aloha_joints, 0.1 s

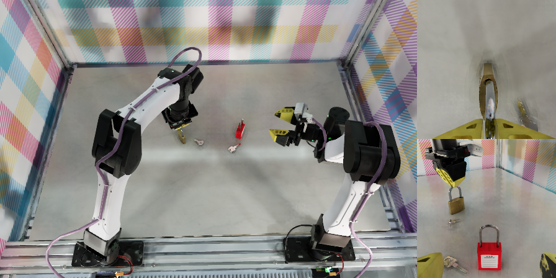R joints -10 110 37 59 -78 -13, 369 -207 130, 37 93 -5, 93 -37 0, 64. L joints -29 126 110 -71 -6 -55, 396 104 88, 10 6 -99, 44 -90 -1, 6. Camera -174 22 948, 51 -1 -86, -2 -100 0
[-0.513, 2.193, 1.928, -1.231, -0.106, -0.959, 0.06, -0.182, 1.914, 0.650, 1.029, -1.368, -0.218, 0.69]

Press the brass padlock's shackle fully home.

[-0.515, 2.200, 1.930, -1.234, -0.119, -0.987, 0.00, -0.182, 1.915, 0.650, 1.029, -1.368, -0.218, 0.69]
